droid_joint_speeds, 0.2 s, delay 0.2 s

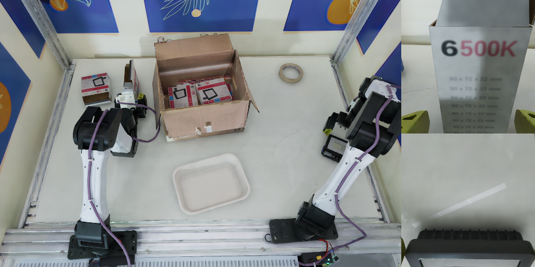R joints -35 125 94 -69 0 -2, 301 -522 23, -15 10 -98, -54 -84 0, 93. L joints -10 141 56 80 -10 -2, 546 242 38, 100 1 -7, 1 -100 2, 59. Camera -175 18 942, 51 -3 -86, -7 -100 -1

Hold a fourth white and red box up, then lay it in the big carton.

[0.00, 0.01, 0.00, -0.01, 0.00, 0.00, 0.00, 0.00, 0.01, 0.02, 0.00, 0.00, 0.01, 0.38]
